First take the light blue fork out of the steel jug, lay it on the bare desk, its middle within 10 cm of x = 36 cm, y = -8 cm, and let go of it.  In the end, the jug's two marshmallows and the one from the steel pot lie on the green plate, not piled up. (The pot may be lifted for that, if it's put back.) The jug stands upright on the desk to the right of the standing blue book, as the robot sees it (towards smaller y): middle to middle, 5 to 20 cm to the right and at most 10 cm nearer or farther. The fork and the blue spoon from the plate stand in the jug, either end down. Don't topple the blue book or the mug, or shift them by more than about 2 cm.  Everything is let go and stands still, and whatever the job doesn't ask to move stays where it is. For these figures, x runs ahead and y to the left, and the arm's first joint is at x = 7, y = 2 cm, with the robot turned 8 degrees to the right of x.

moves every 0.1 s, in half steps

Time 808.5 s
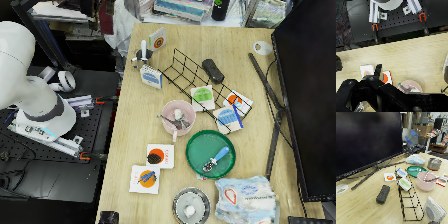C563 R454602363479595477525528593089e353541348

R503508506501494499460
R504514513504488499460
R511534528509470497460
R518550544513456496471
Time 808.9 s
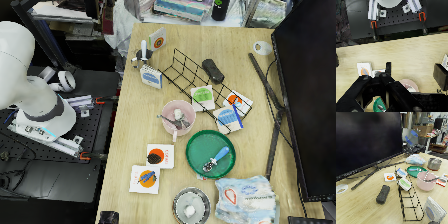C563 R455605365482595477518527595059e353541347

R520568561518442493481
R523580572521432493492
R523586578524426493500
R523590578524424493500
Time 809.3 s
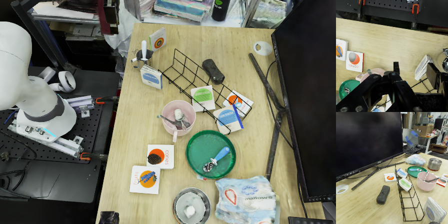C563 R459616375492598481486518597045e354540342

R523590578526422495500
R524590577527422493500
R526588578527422493500
R526588578527422493500
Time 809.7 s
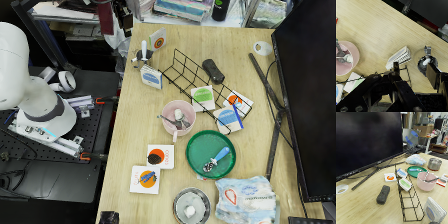C563 R464629386502600491450509586045e357538338

R524588580526422495500
R524588580527422496500
R524588580527422496500
R526588581527422496500
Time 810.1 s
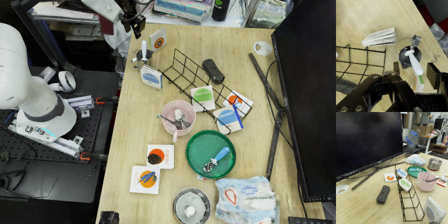C563 R467642397506600505420502560045e367535336

R527588582526422495500
R527588582526422495500
R527582577523428495500
R526576570520436495500
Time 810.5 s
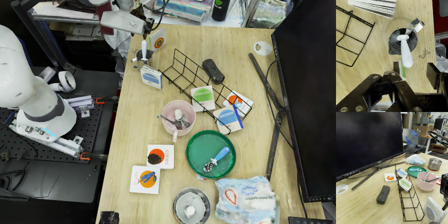C563 R470655408504598519403499526045e382532339

R523558555516450496500
R522540546513462496500
R521518533509476497500
R517504523506488497500
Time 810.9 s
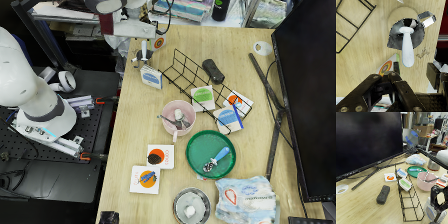C563 R472662413501597524400499508045e392532343

R513496516506494497500
R510494513506496497500
R508494511504496499500
R507496510
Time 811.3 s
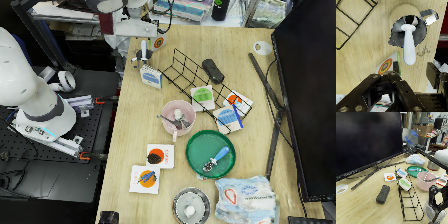C563 R473661414501597525400500506045e393532343

R506496509
R503498506
hold
hold
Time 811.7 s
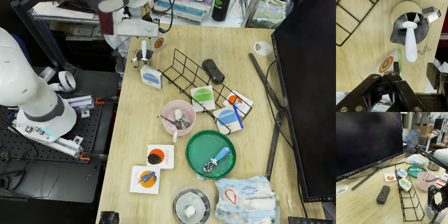C563 R473661415501597526400500506045e393532343

hold
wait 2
R497522503
R496542507
R493558507
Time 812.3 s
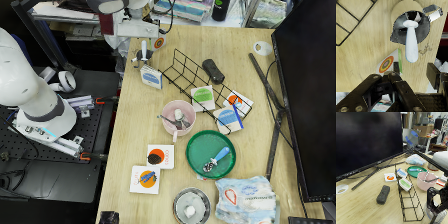C563 R473663416501596526400500506045e395532345

R491564506500498500500
R490558504
R491548503
R493536501
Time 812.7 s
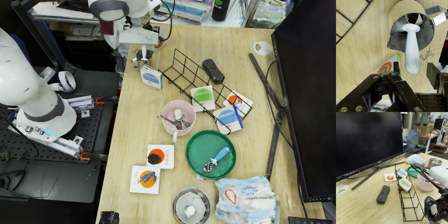C563 R472672417501596526400500505045e401533350

R494526503
R496516501
R497514503
R497514506
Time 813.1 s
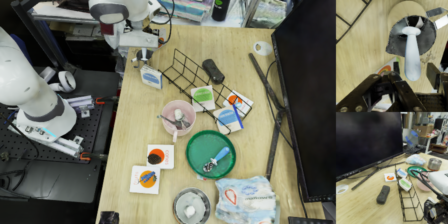C563 R472675417501597526400500505045e403534352

R498516507
R498516507
R498512507
R498506507
